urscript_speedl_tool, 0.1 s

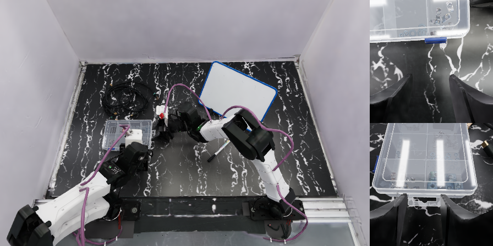R -137 914 491, -97 25 -1, -1 1 100, 42. L -197 911 372, 0 69 72, 100 4 -4, 49. Camera 957, -1 86 51, 100 1 0

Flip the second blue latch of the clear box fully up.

speedl(in_tool([0.000, 0.000, 0.000, 0.00, 0.00, 0.00]), a=5) # right
rq_move(168) # right
speedl(in_tool([-0.007, 0.011, 0.030, -0.02, 0.07, 0.03]), a=5) # left
rq_move(146) # left
